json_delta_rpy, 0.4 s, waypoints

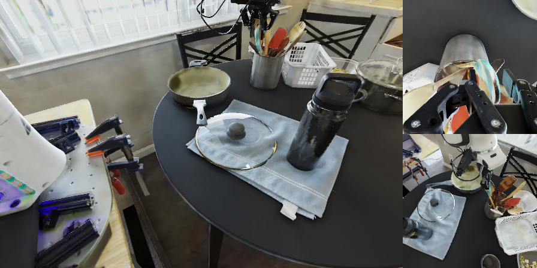R 783 198 235, 20 11 -97, -41 91 2, 40. Camera 210 -402 481, 33 65 -69, 87 -49 -4

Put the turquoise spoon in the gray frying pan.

{"arm": {"position": {"x": 8.3, "y": 1.1, "z": -2.7}, "rotation": {"roll": -1.1, "pitch": -1.9, "yaw": 0.2}}}
